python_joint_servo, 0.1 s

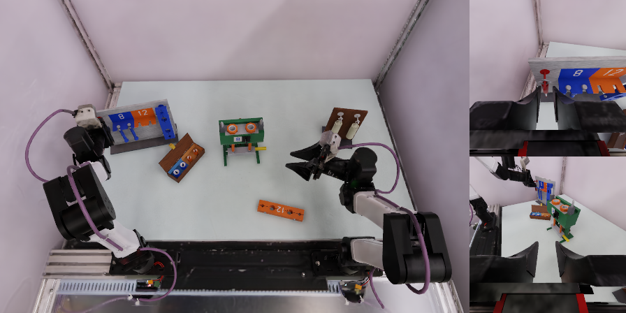R joints 2 70 18 52 -65 0, 268 -143 190, 40 92 0, 92 -40 -1, 39. L joints 29 91 39 37 16 5, 410 479 149, 95 19 -24, 20 -98 0, 25. Camera -179 16 960, 51 2 -86, 1 -100 -1
right.servo_j([0.039, 1.222, 0.310, 0.912, -1.128, 0.008])
right.gripper.move(0.039)
left.servo_j([0.502, 1.591, 0.680, 0.648, 0.285, 0.088])
left.gripper.move(0.025)

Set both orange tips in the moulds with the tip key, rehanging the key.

right.gripper.move(0.038)
left.servo_j([0.492, 1.625, 0.706, 0.662, 0.260, 0.080])
left.gripper.move(0.024)
